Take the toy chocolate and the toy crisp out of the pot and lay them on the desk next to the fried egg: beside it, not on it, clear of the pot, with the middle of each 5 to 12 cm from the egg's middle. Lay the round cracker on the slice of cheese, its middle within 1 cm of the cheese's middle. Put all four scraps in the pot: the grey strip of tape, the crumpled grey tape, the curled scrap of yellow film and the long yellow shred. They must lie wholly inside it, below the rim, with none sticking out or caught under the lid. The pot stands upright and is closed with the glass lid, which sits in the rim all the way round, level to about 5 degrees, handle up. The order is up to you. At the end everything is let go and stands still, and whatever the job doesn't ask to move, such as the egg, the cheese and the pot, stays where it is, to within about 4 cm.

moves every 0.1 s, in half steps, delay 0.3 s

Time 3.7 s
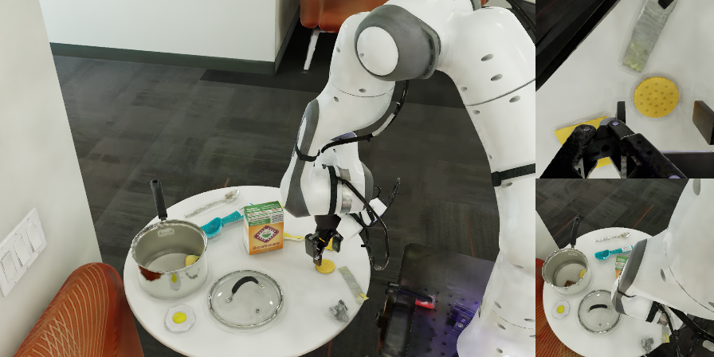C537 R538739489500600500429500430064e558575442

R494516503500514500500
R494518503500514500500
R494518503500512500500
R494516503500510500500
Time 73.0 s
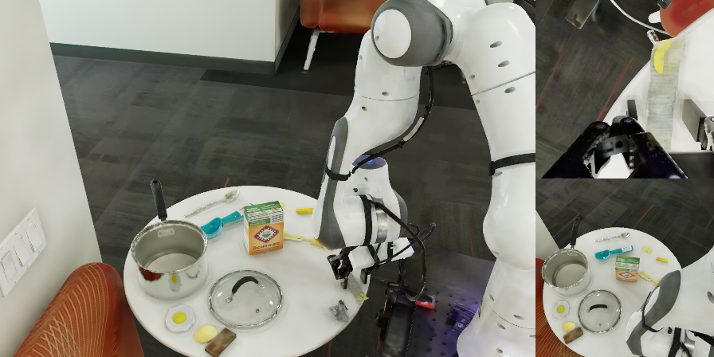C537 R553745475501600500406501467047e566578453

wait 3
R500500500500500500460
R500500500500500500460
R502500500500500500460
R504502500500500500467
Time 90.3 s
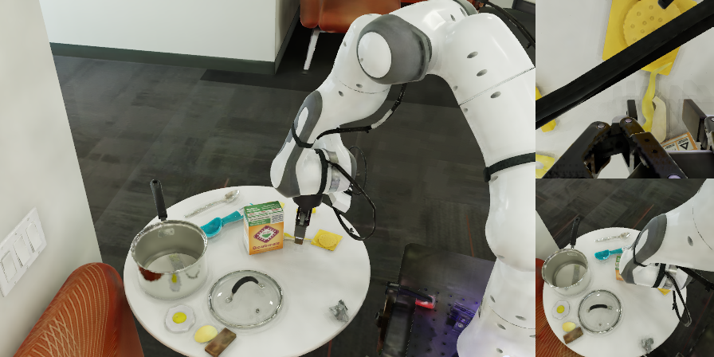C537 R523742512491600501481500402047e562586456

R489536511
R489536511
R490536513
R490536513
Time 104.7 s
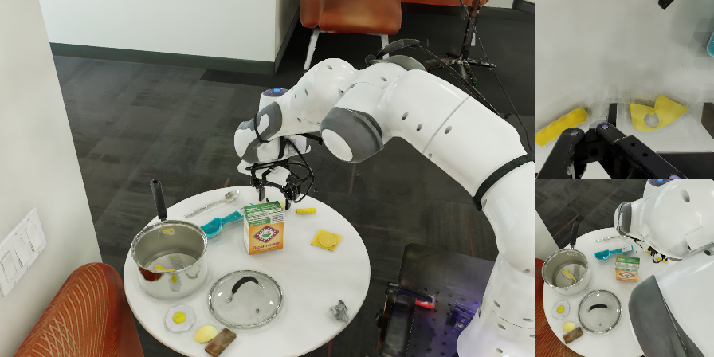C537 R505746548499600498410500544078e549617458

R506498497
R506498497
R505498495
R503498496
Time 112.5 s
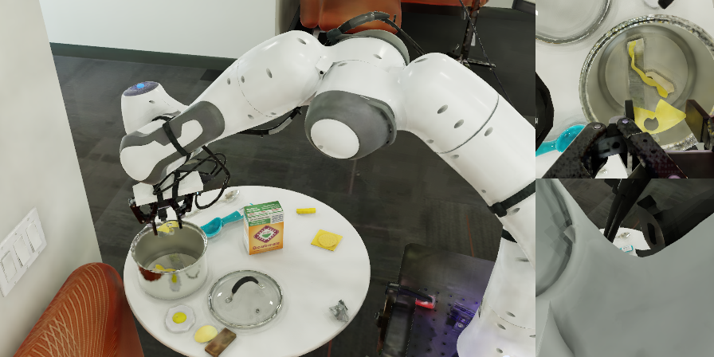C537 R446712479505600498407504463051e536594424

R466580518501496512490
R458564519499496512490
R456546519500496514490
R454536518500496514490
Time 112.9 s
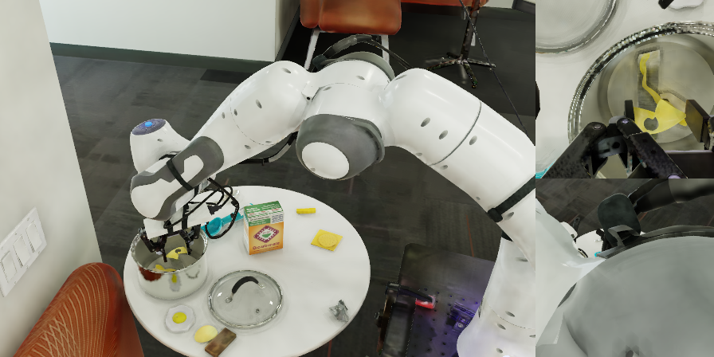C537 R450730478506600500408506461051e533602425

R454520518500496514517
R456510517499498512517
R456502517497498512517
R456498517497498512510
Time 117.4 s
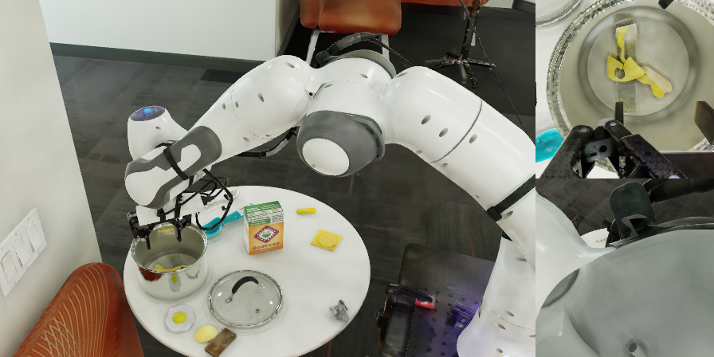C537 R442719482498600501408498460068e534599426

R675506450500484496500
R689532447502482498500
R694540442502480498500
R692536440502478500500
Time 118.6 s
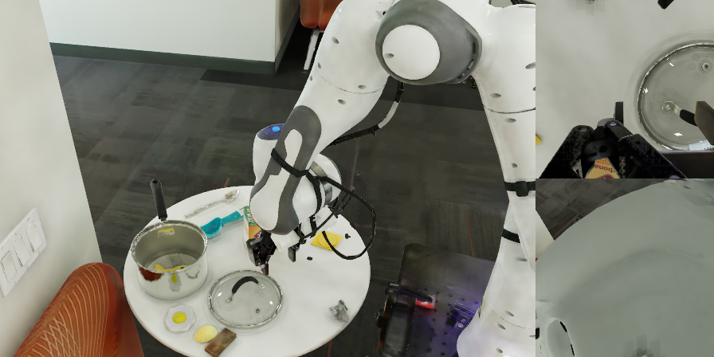C537 R512722463503600500418503443068e558563421

R605526471499488506500
R567534484501492506500
R535544494501494506500
R504552502501496506500
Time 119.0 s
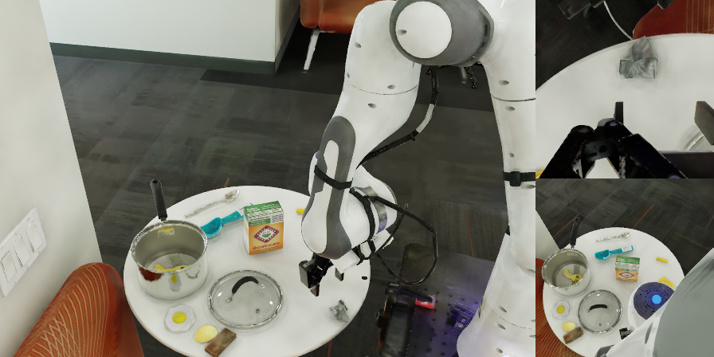C537 R538728455503600499422502438068e563562427

R482556504499496506500
R473546507498496504500
R465534510498496504500
R462524515499496506500
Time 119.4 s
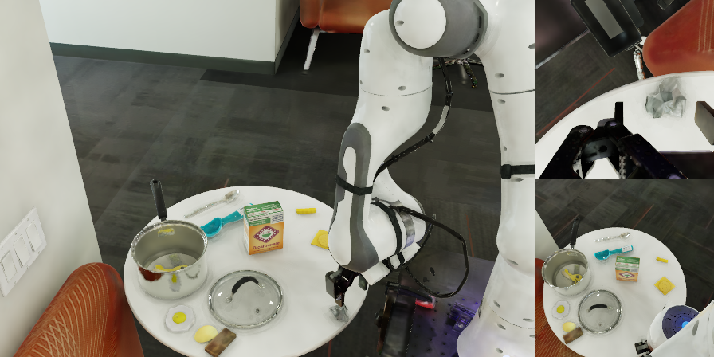C537 R549732452503600500423502436068e565564435

R460518515501496506500
R463516515501498506500
R465516514499498506500
R471514512
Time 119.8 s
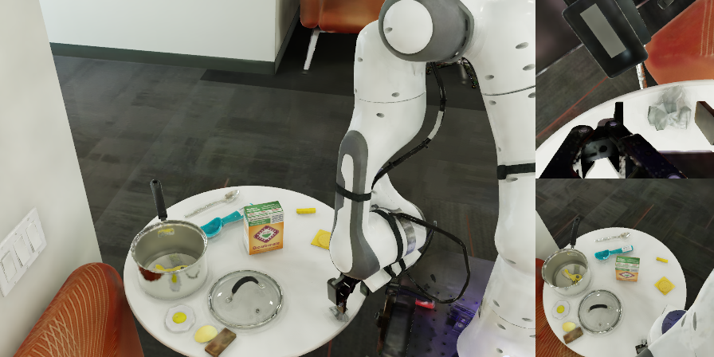C537 R550735452503600500423502436068e563567438

R481512510
R493508507
R498504500
hold
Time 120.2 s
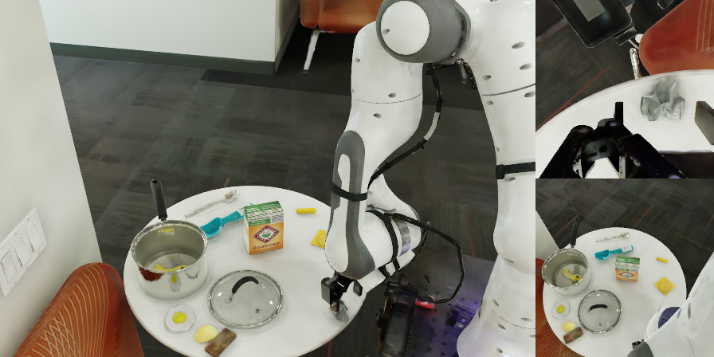C537 R546737453501600500424500435068e562569439

R500496496
R500494498
R502494500
R502494500
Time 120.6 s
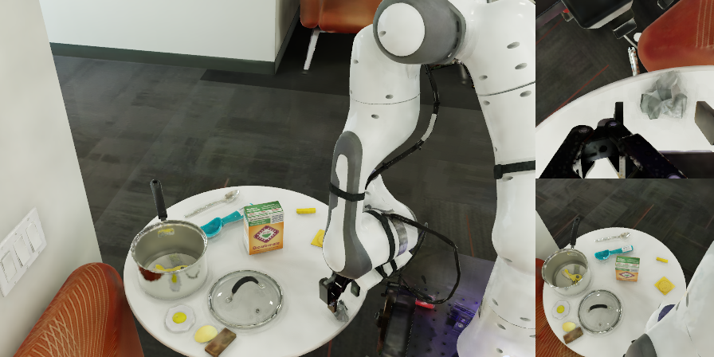C537 R545738454500600499424500435068e562570441

R502494500
R502494500
R502494500
R502494500
R502494500
R502494500
R502496500
R502496498
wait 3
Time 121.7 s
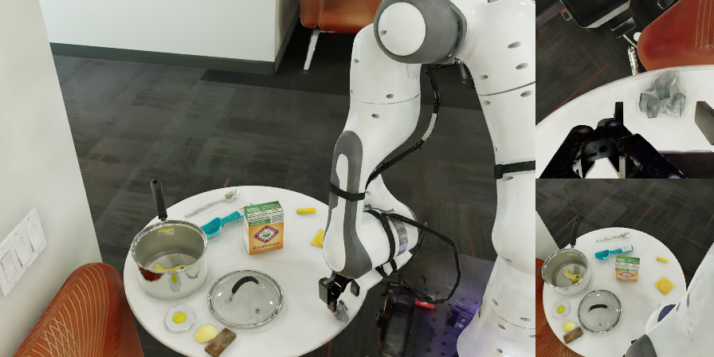C537 R545738454500600499424500435068e562570441

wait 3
R500506500500496500500
R496512498500490498500
R496514498500488498500
R494518497500484500500
R492524497500480500500
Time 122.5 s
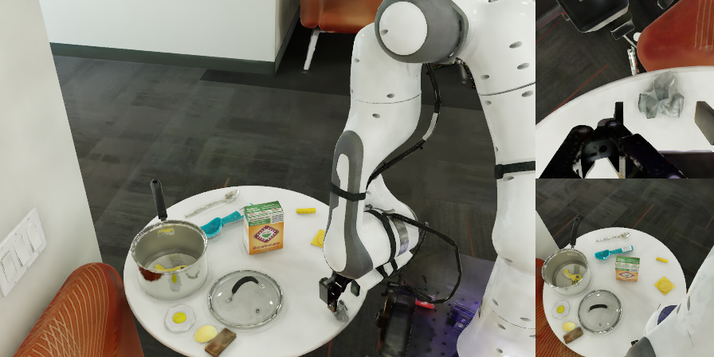C537 R545737453500600499424500435068e562569440

R494526499500482500500
R494532503500484500500
R492536503502486500500
R493536505502490500500
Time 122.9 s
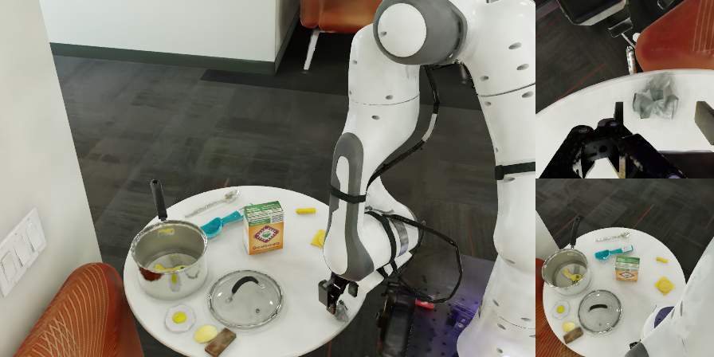C537 R544737452500600499428500430068e561570440

R493540507502492500500
R493542507500494500500
R493536509
R495536509
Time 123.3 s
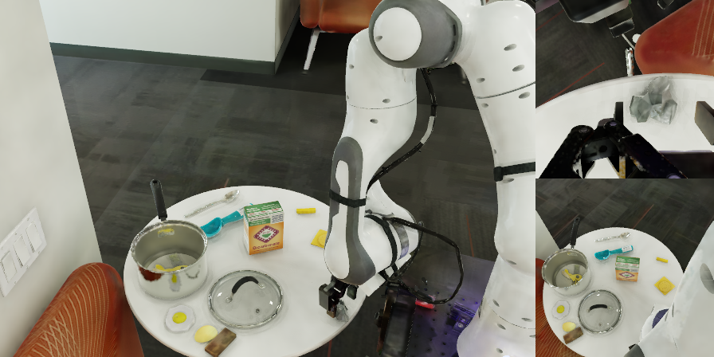C537 R544739451500600500432500427068e560571440

R495534509
R495536509
R497536508
R497536508
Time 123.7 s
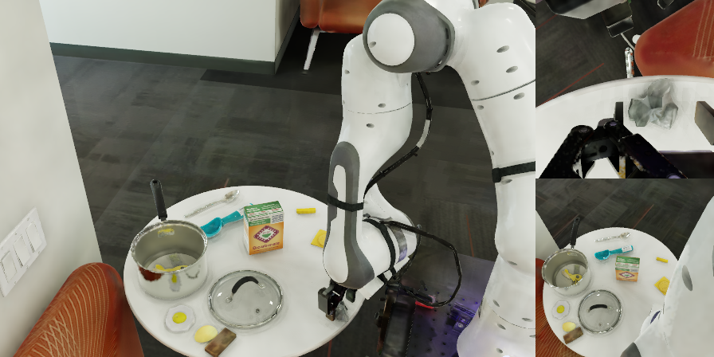C537 R543741451501600499432500426068e558573441

R497536508
R497538508
R495538509
R497538508
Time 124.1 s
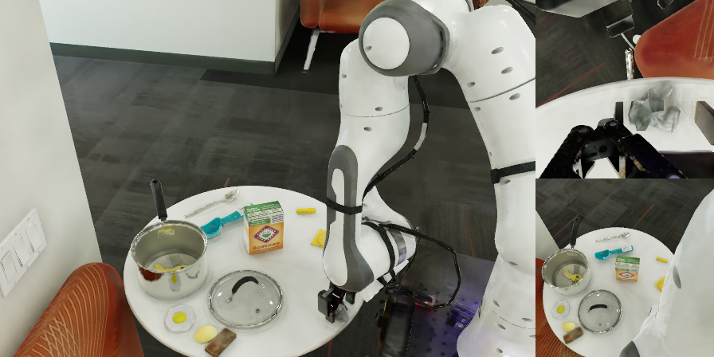C537 R543743451501600500432500426068e557575442

R497538508
R497538508
R497538508
R497538508
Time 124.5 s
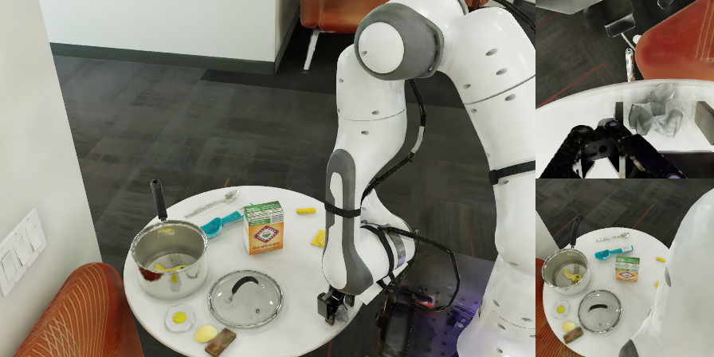C537 R543745451501600500433500426068e556577443

R497538508
R500500500500500500500
hold
hold
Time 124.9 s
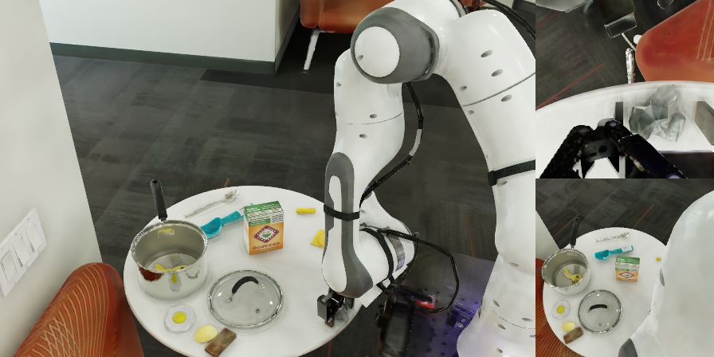C537 R543746451501600500433501426068e555579444

hold
R500498500
R500496500
R500496500500500500460
R502498500500500500460
R502498498500500500460
R504502500500500498460
R506506499500502498460
R506506499498502498460
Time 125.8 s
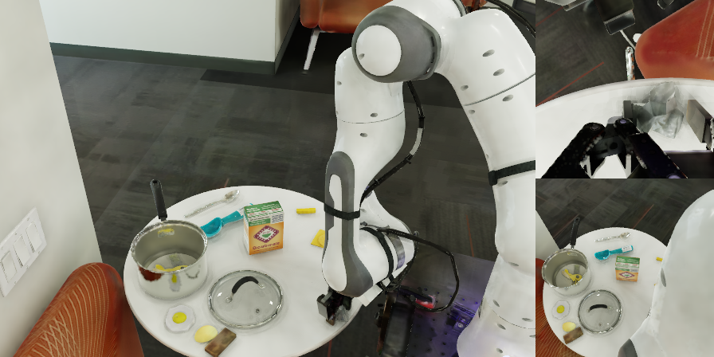C537 R543745451500600500433500426049e556578443

R506506499498502498461
R506506499498502498462
R506506499498502498462
R506506499
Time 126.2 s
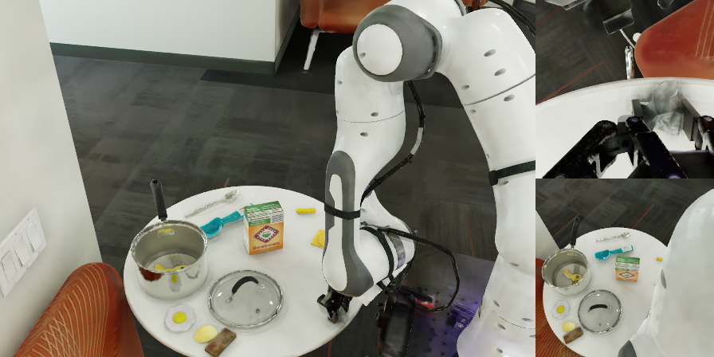C537 R542745451500600500433500425039e556577443

R506506499
R506506499
R506506499
R506506499
R506506499
R506506499
R506506499
R506506499
R506506499
R506506499
R506506499
R504482500
R504458502
R487414506
R465374510
R426356517
R392350521
R364372523
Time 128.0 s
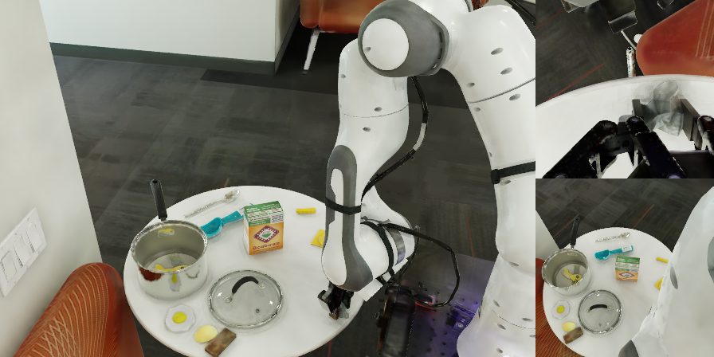C537 R543741453501600500432501426038e558573439

R344400529
R337432538
R337456552
R336470562
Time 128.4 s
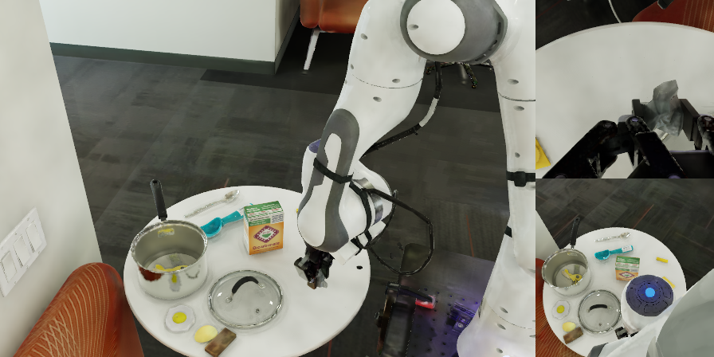C537 R527721457501600500433501426038e565559423

R335480567
R331488569501500494490
R327494569503500494490
R325498570503500494490
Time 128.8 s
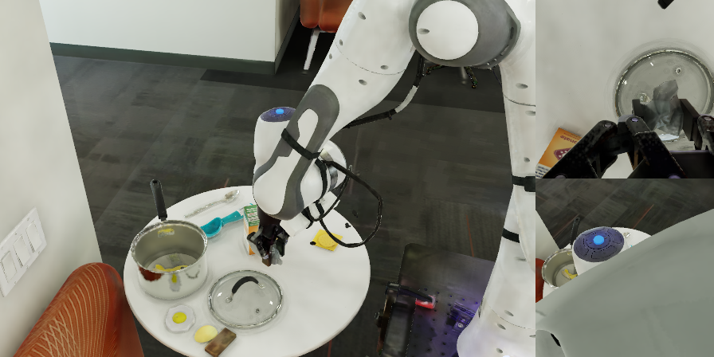C537 R503710461498600498433498426038e564558418

R323500570503500494490
R325514570503500492490
R327530569503500492490
R345568563503500494490
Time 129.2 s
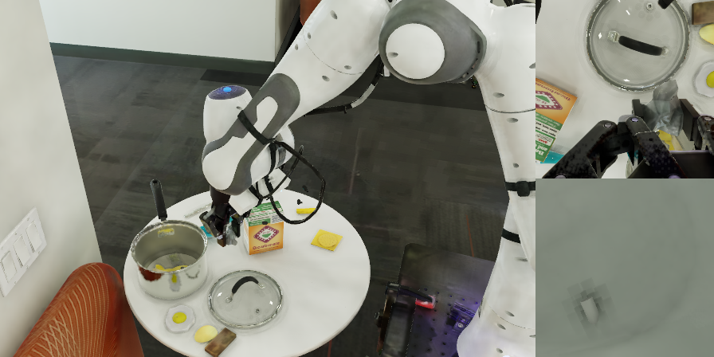C537 R479704469497600498433497426038e556565420

R362600559503500494490
R397632549501500494490
R422648538
R449646528
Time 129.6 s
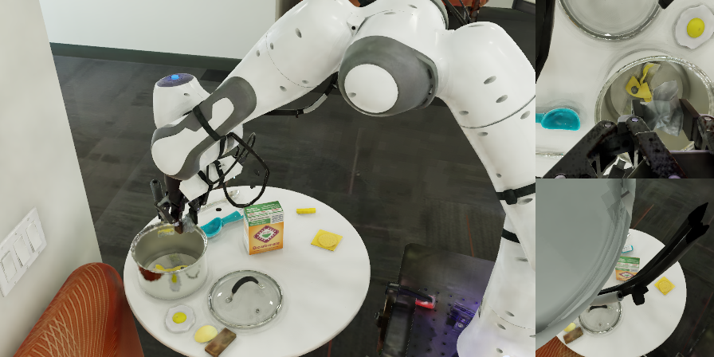C537 R456703475498600499433498426038e545578423

R466636520
R478614515
R481596512
R481576510
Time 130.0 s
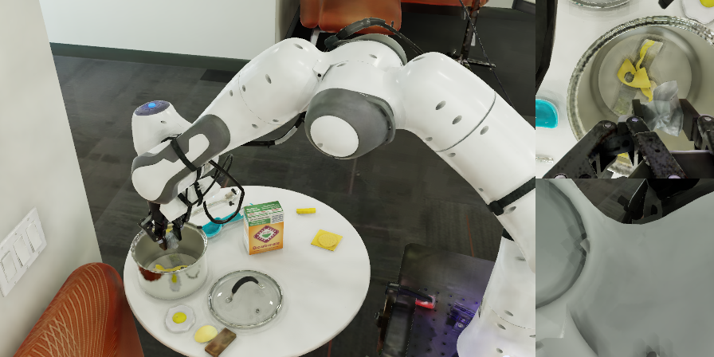C537 R447721479501600500434500425038e536595427

R481564510
R483548510500504504518
R485536510500504504518
R485528508500504504518
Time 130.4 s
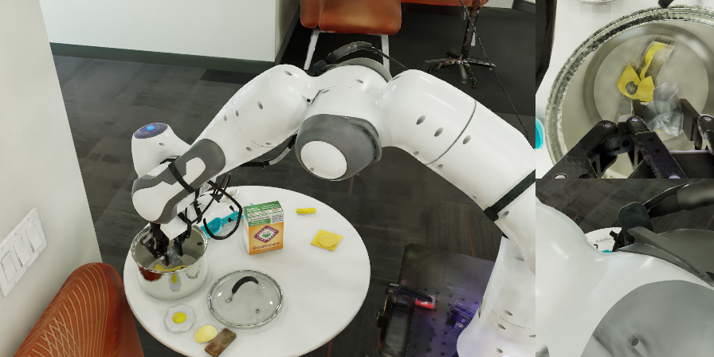C537 R446732480503600499434501425038e533605428

R487524508500504504511
R489524507
R491522507
R495518507
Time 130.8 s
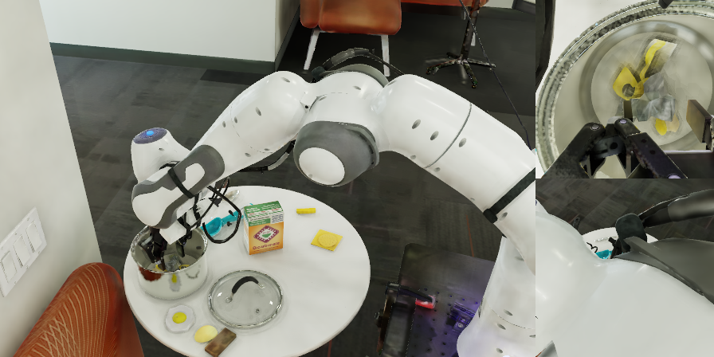C537 R446735480502600500434501425055e532608429

R497510504
hold
hold
R502494500
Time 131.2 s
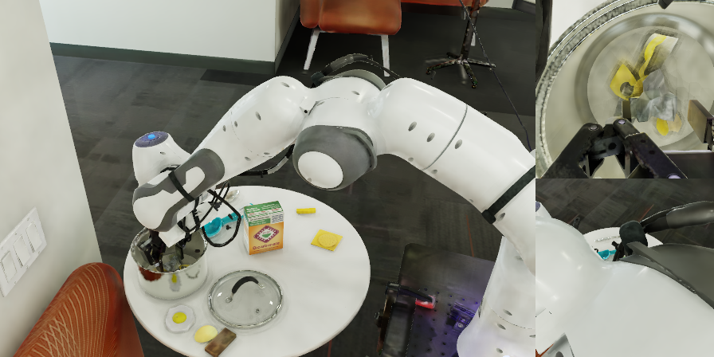C537 R444738481501600499432500426056e532610430

R504496500
R506496499
R506498497
R506498497
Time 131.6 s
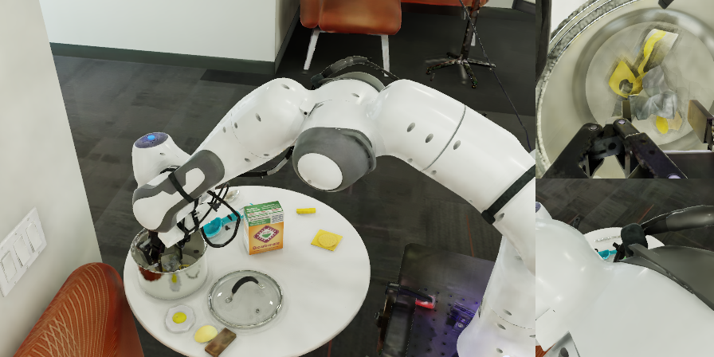C537 R444738481500600500432500426056e532611430

R504498498
R504498498
R504498498
R504498498
R504498498
R504498498
R504498498
R504498498
R504498498
R504496498
R504496498
R502496498
R502496500
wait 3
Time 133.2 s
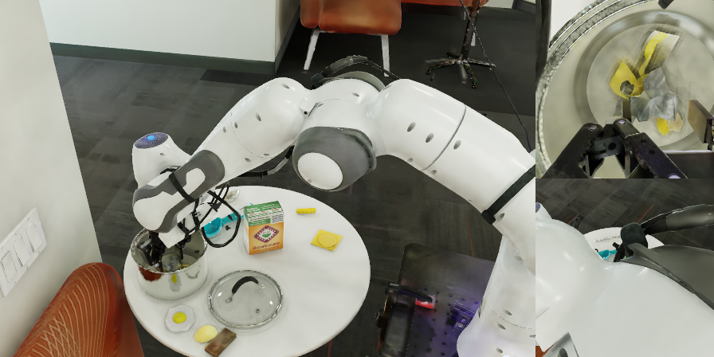C537 R444738481501600500433500426056e532611430

hold
hold
R500476500
R500452500
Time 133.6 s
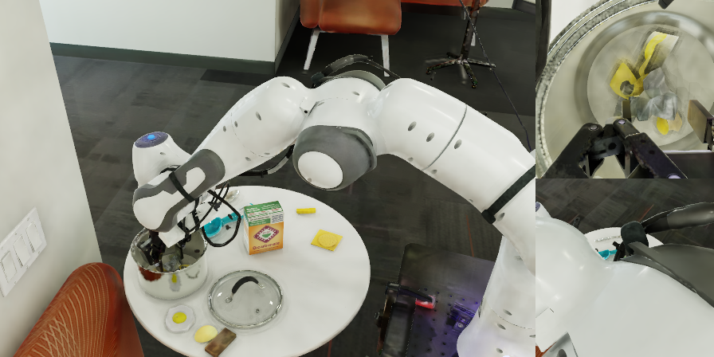C537 R444738481501600500433500426056e532610430

R510408497
R521374491
R550360480498476498500
R575362471498452496500
R600392460498428496494
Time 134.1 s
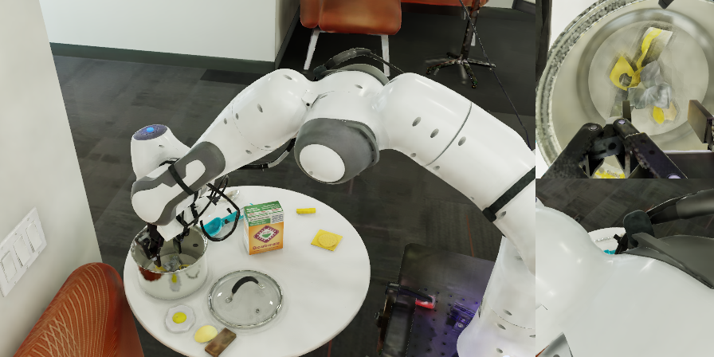C537 R443731481500600500433500426056e533605429

R613422450498414498494
R614456446498406500494
R611476448496404502500
R605490453497402504500
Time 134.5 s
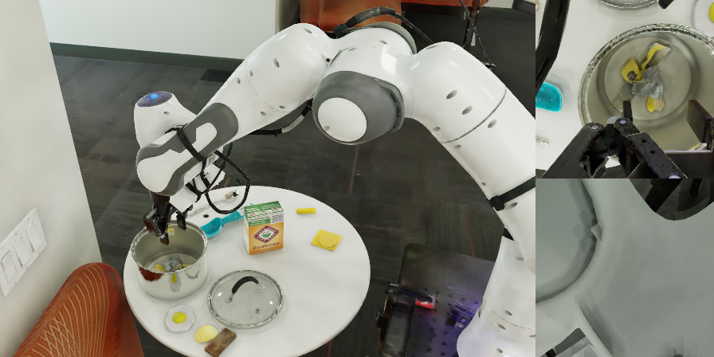C537 R451712479502600501451501413052e540587427

R602496459499402506500
R602500461499402506496
R604504459499402506500
R600514462499416508494
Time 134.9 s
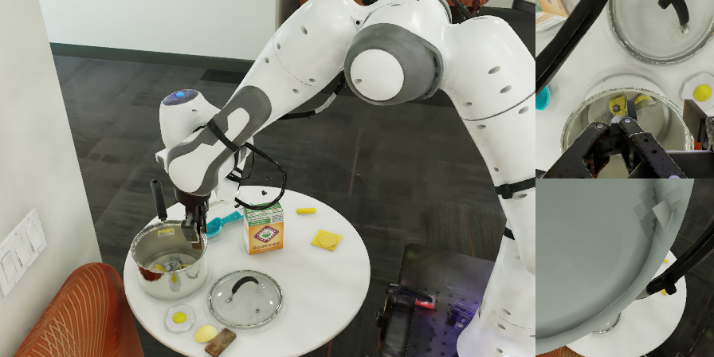C537 R467709471504600500496500400048e549573426

R594524464499430508500
R570536475501454508500
R543546487501474508500
R512544499501486508500
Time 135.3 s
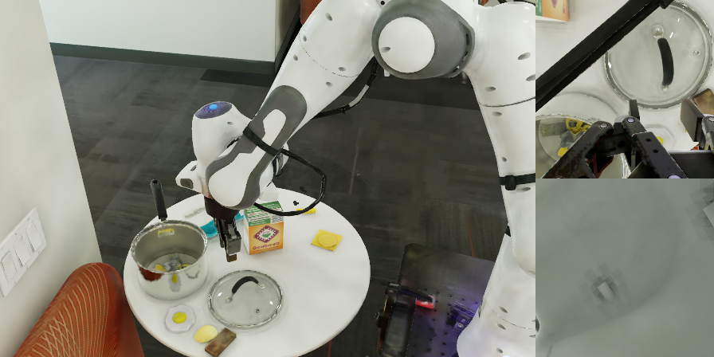C537 R484712464504600500541498409043e557566427

R493538509501492508500
R480528515501494508500
R474520519501496508500
R474514519501496506500
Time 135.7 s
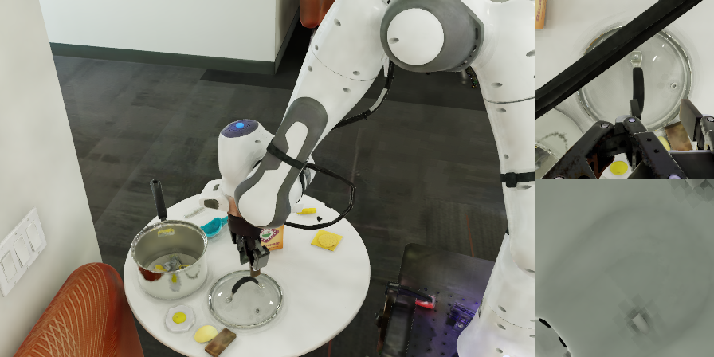C537 R494718459504600500553498415042e559565427

R474512521501498506500
R474510521501498506500
R474510521501498506500
R476510519501498506500
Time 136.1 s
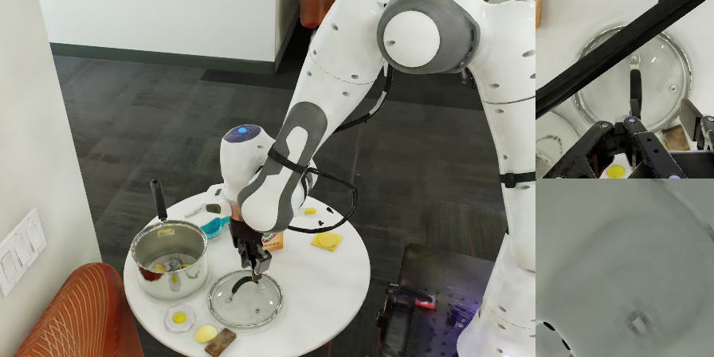C537 R494720458504600500554498416042e558565428

R480510515
R487508508
R492504501
R496500498
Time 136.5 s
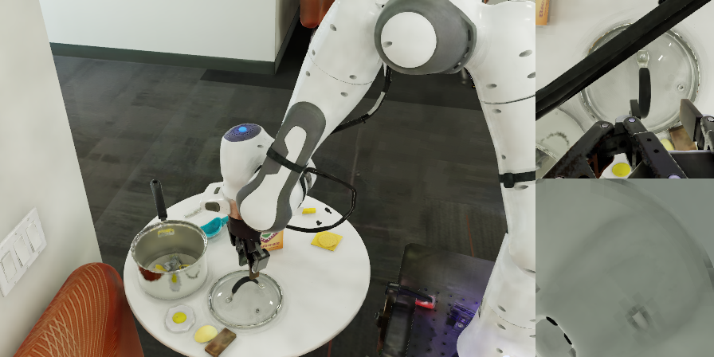C537 R492720461502600500554499416042e558566429

R500496496
R502496498
R504496498
R504496498
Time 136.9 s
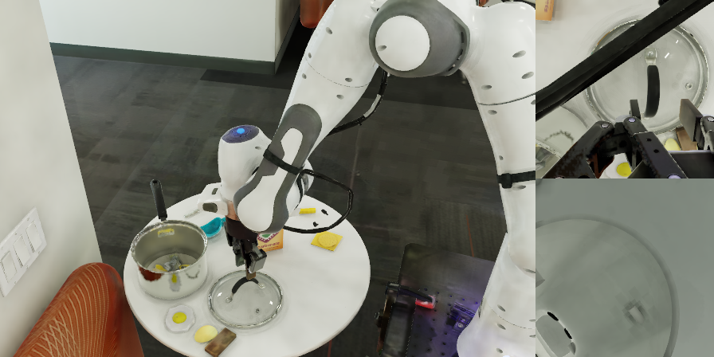C537 R491722461501600500555500416042e556568430

R504496498
R504496498
R504496498
R504496498
R504496498
R504496498
R504496498
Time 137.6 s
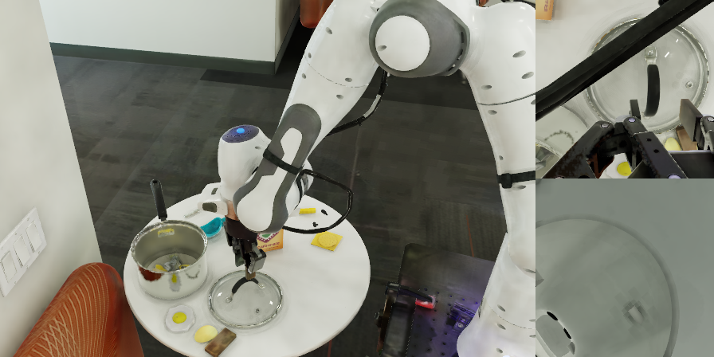C537 R491721461501600500554500416042e556568429

R504496498
R504496498
R502496498
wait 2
R500518500500504500500
R500540500500510500500
R500556502500510500500
R497570504500510500500
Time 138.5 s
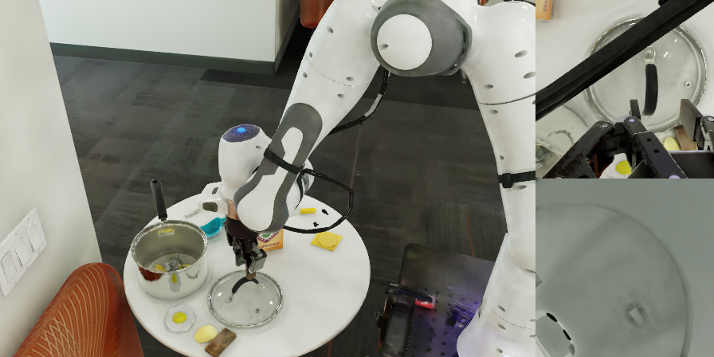C537 R491721461501600500554500416042e557567429

R495570507502508500500
R491564509502506500500
R487548512502506500500
R484534514502506500500
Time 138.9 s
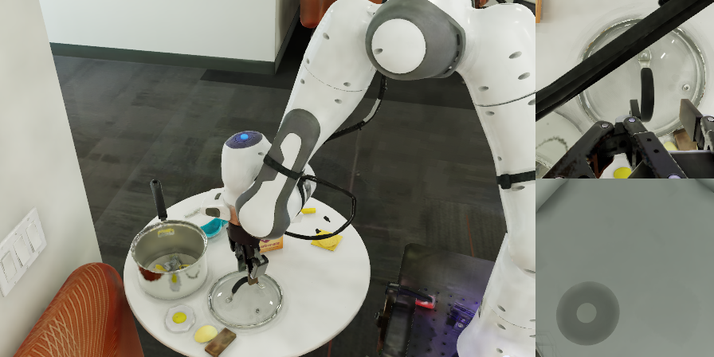C537 R492725460500600499553499415042e555569430

R484524514502506500500
R484520514502506500500
R485518512502506500460
R487520512502506500460
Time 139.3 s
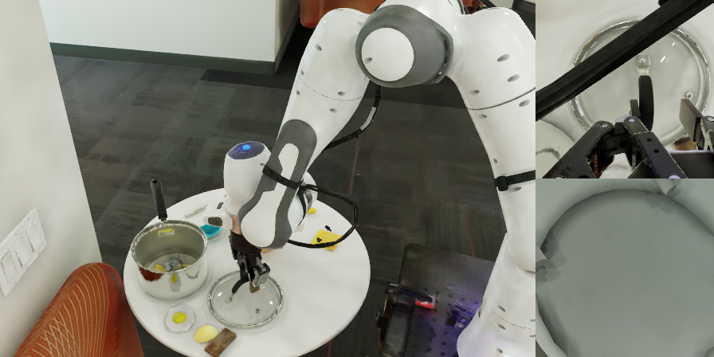C537 R493730459500600499552499415042e553572431

R489518509502504500461
R493516507502502500471
R496512502502500498481
R500508500502500498486
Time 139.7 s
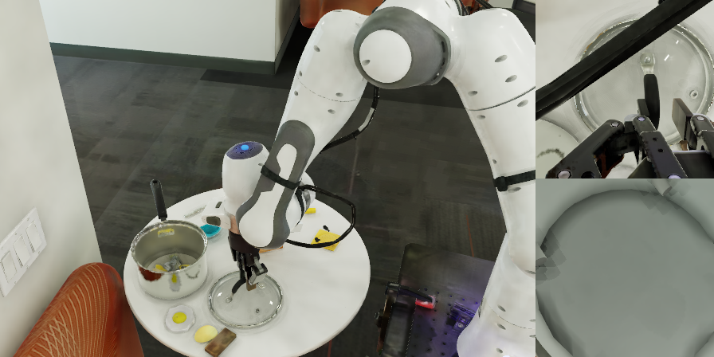C537 R492731460500600499551499414024e552573432

R502508500500500498486
R502508500500500498486
R504508500
R504508500
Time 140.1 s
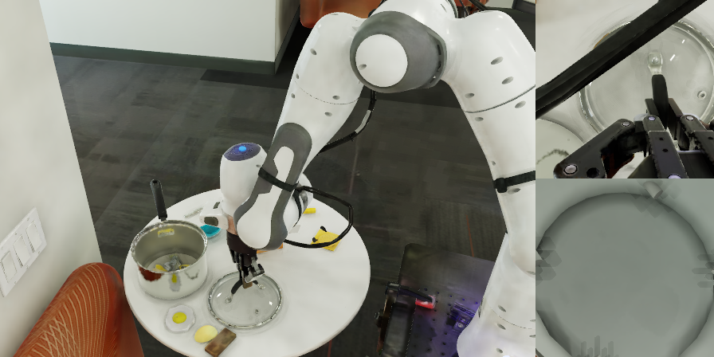C537 R491731461500600500550500413014e551574431

R504508500
R504508500
R504508500
R504508500
R504508500
R504508500
R504508500
R504508500
R504508500
R504508500
R504488500
R504466500
R504428500
R504392500
R506352497
R508322497
R511310493500502500490
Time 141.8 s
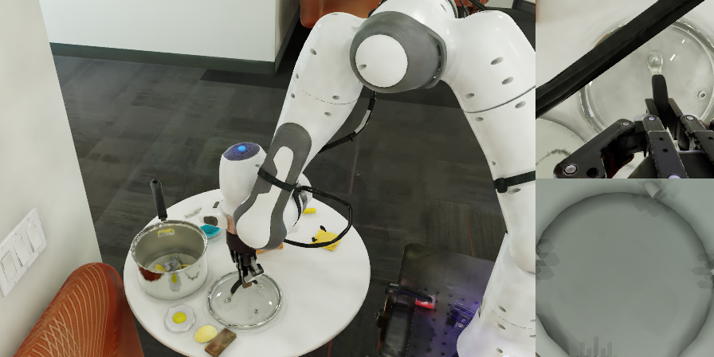C537 R490730461500600500549500413014e552573431

R517310488500506500490
R503330492498510498490
R488350497498514498490
R455392514498520498490
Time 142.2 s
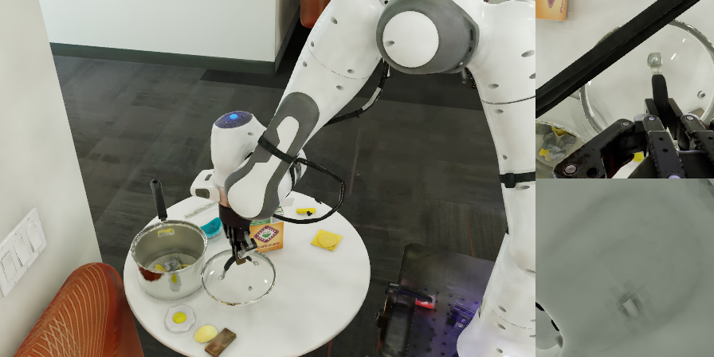C537 R487712464500600501549501413014e559565427

R425428525498524500490
R402466536498528500490
R387496544496530498490
R379516551496530498490
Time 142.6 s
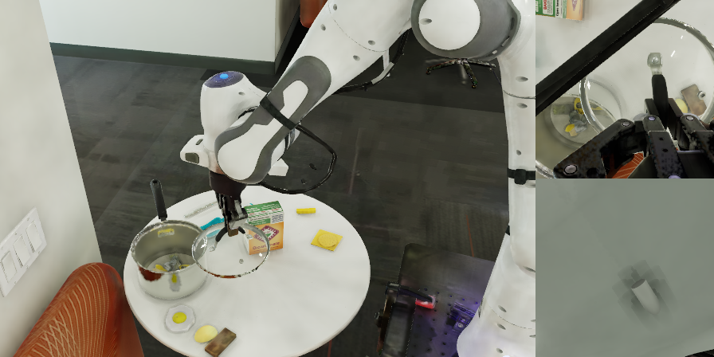C537 R482695465500600501541501409014e566558423

R374524554496528498490
R376522553496524498490
R381514551496522498490
R397506545496516498490
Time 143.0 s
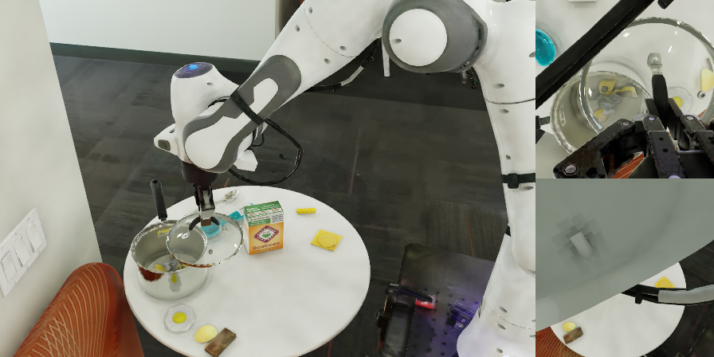C537 R467695471500600502527502404014e557566426

R414500539496512498490
R443498525496506498490
R466500516
R483490508
